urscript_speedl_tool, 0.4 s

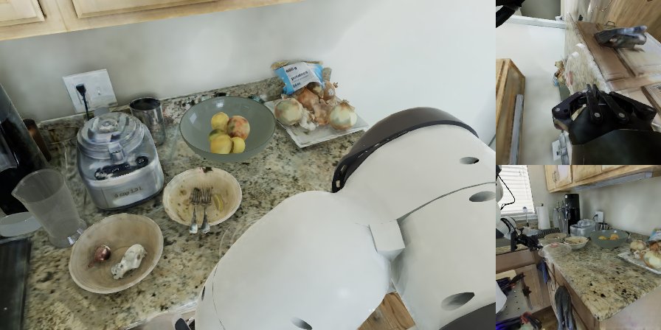R -11 681 333, 46 33 82, -18 94 -28, 9. Camera 741, 0 69 72, 100 0 0

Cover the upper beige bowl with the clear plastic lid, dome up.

speedl(in_tool([0.000, -0.056, -0.019, 0.00, 0.00, 0.00]), a=5)
rq_move(255)
